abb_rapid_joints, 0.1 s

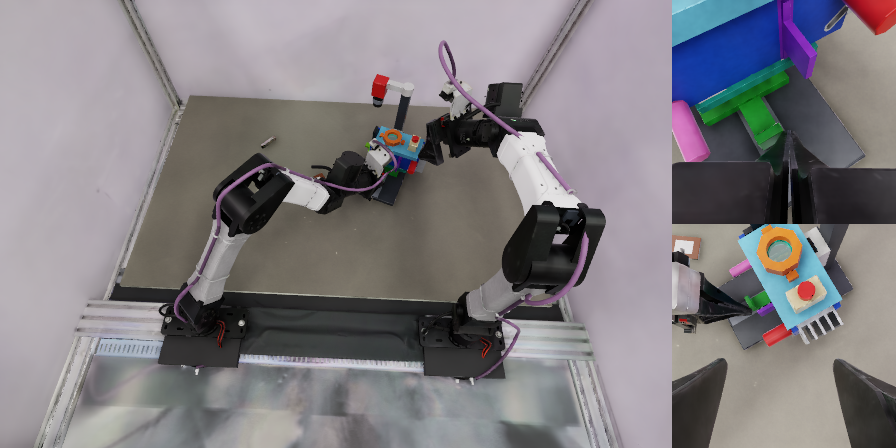R joints -1 89 78 -35 -33 -25, 406 -231 214, 58 55 -61, 64 -76 -8, 86. L joints -44 130 76 34 7 2, 417 -121 42, 58 -73 -36, -78 -63 1, 0. Camera -192 -1 869, 49 1 -87, 4 -100 2
T_ROB_R: MoveAbsJ [-0.9,89.1,78.2,-35.0,-33.5,-25.5], vmax, fine, tool0;
T_ROB_R: g_MoveTo 85.7;
T_ROB_L: MoveAbsJ [-43.8,130.4,75.6,33.9,6.7,2.4], vmax, fine, tool0;
T_ROB_L: g_MoveTo 0.0;

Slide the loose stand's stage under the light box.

T_ROB_R: g_MoveTo 86.0;
T_ROB_L: MoveAbsJ [-43.7,130.3,75.6,34.0,5.1,2.6], vmax, fine, tool0;
